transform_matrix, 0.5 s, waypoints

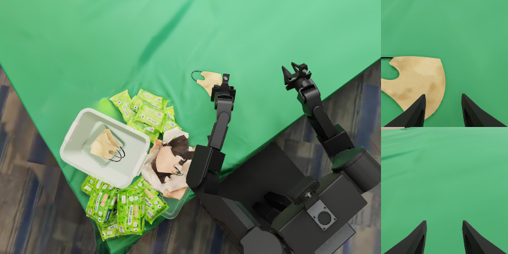R 412 -389 158, 88 -28 -38, -31 -95 -1, 42. L 539 -140 69, 47 -47 -75, -71 -71 -1, 40. Camera 364 204 1437, 9 -8 -99, -64 -76 0
right matrix: 0.359 -0.309 0.881 0.412 -0.127 -0.951 -0.282 -0.389 0.925 -0.010 -0.381 0.158; gripper: 0.042
left matrix: 0.523 -0.709 0.474 0.539 -0.531 -0.706 -0.469 -0.140 0.667 -0.006 -0.745 0.069; gripper: 0.040

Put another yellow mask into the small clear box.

right matrix: 0.358 -0.311 0.880 0.412 -0.127 -0.950 -0.284 -0.389 0.925 -0.010 -0.380 0.158
left matrix: 0.548 -0.701 0.457 0.561 -0.547 -0.713 -0.438 -0.160 0.633 -0.010 -0.774 0.019; gripper: 0.042
